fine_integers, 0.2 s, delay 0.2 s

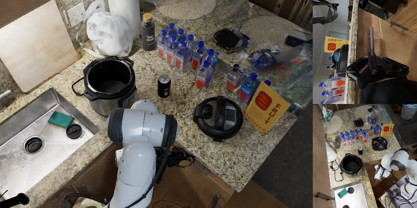R 465 -89 74, 45 -85 -28, -31 14 -94, 13. Camera -153 -152 1422, 53 18 -83, 31 -95 -1
46467,-8889,7410,-8210,22425,-17711,1314

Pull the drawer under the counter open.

40774,-6338,7401,-9490,23658,-16930,22
